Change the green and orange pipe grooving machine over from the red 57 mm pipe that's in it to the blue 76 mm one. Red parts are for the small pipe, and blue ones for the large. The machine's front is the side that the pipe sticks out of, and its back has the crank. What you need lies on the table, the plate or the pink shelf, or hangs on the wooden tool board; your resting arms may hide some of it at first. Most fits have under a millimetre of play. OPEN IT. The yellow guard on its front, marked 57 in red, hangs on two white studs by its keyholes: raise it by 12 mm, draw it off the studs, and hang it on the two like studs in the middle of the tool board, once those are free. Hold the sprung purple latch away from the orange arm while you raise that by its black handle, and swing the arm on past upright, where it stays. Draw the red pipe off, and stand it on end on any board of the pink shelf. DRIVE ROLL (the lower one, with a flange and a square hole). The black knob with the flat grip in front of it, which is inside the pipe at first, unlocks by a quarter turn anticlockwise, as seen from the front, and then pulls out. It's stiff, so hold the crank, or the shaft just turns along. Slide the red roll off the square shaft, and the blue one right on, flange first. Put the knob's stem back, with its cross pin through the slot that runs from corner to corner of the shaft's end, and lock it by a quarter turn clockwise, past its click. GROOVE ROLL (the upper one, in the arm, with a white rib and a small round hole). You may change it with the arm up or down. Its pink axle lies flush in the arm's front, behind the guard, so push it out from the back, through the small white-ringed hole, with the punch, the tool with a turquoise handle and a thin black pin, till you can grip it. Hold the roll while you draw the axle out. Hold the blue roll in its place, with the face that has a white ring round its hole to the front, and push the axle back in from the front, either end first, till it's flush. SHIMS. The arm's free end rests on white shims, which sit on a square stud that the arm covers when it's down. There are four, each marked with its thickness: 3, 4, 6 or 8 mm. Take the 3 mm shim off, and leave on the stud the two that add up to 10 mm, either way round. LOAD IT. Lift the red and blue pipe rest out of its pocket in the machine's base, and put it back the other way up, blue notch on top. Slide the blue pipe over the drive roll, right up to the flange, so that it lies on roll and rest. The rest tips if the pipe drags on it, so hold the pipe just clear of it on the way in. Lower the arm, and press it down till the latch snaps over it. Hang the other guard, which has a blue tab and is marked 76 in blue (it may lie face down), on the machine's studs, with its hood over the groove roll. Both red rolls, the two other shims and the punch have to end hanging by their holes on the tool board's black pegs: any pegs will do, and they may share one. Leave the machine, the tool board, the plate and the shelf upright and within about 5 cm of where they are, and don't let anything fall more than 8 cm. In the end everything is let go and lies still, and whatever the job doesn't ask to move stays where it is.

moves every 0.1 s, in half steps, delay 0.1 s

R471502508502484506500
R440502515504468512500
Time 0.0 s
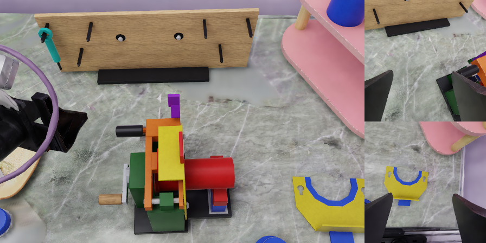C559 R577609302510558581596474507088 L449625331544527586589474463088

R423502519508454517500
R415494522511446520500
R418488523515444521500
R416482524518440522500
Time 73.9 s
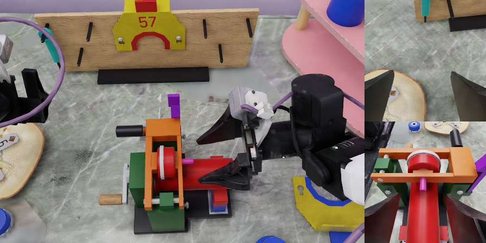C559 R505633311401516496496501600068 L422641348511547588599498489085

L503514428509514498500
L508522424506516498500
L506534408502518496500
L507528423502516496500
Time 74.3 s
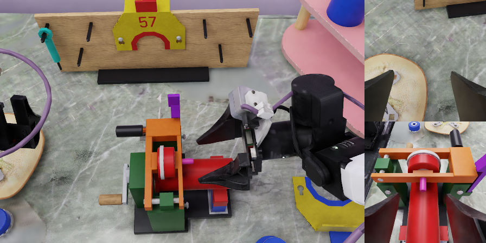C559 R505633311401516496496501600068 L421642339514544589599498486085

L513530420502520496500
L516540412501524494500
L517550397499526493500
L519552392505528493500
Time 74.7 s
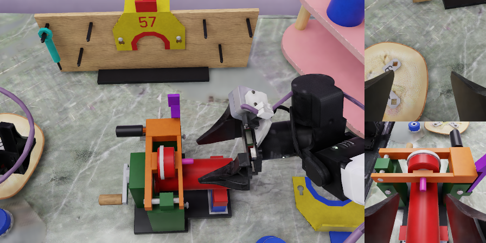C559 R505633311401516496496501600068 L419642328518540590598498482085

L527554393508532494500
L532558400507534492500
L529564405512536498500
L526570407515538503500
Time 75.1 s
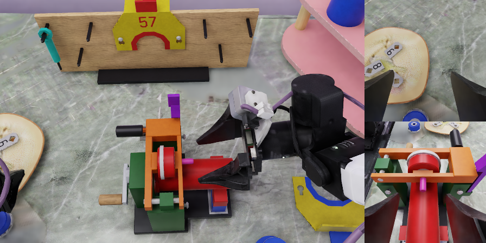C559 R505633311401516496496501600068 L416646313522532592597501477085

L527570416517536505500
L523566430512526496500
L524554447511520488500
L521548460509512482500
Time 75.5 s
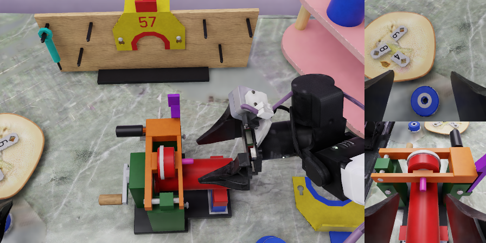C559 R505633311401516496496501600068 L411652303523529593596510474085

L517532471511508486500
L513510482516506495500
L507496489519504498500
L505490493517502499500
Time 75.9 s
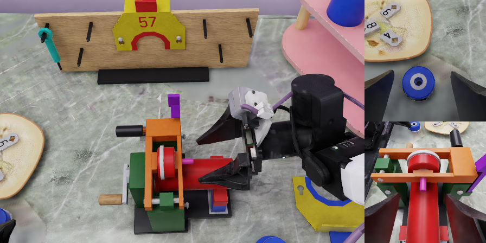C559 R505633311401516496496501600068 L409662296525530592597500474085

L507490497517500496500
L512486498516500495500
L512486498515500493500
L509486498514500492500
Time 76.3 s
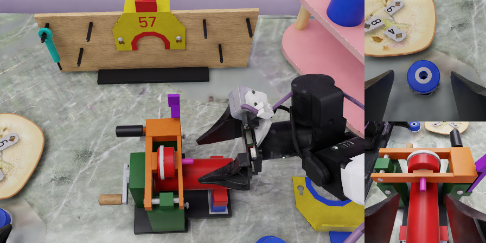C559 R505633311401516496496501600068 L408664294524529593596503474085

L506486498514498492500
L511486501512498490500
L515482503512498490500
L519480505511498491500
